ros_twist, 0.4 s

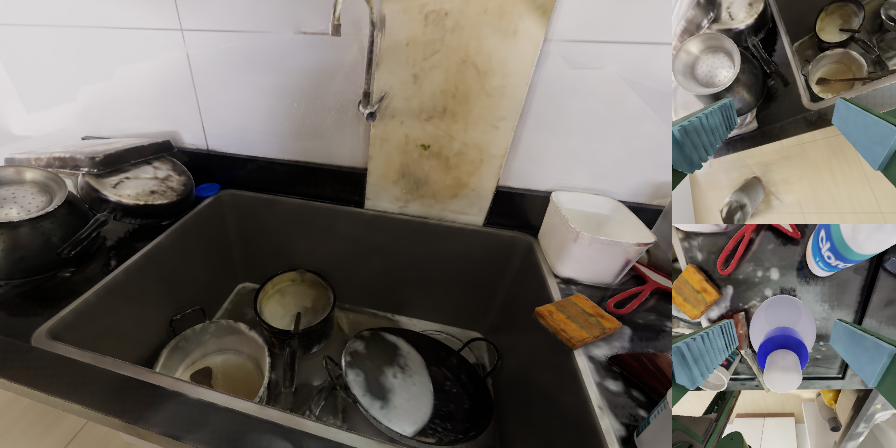R 394 -577 525, -1 0 -100, -27 -96 1, 86. L 419 466 553, 55 0 -83, -52 -78 -34, 86. Base. Camera 136 -2 760, 83 0 -56, 0 -100 1

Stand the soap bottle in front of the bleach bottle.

right_twist: {linear: {x: 0.000, y: 0.000, z: -0.043}, angular: {x: 0.00, y: 0.00, z: 0.00}}
right_gripper: {position: 0.086}
left_twist: {linear: {x: 0.000, y: 0.000, z: 0.000}, angular: {x: 0.00, y: 0.00, z: 0.00}}
left_gripper: {position: 0.086}
cmd_vel: {linear: {x: 0.000, y: 0.000}, angular: {z: 0.000}}
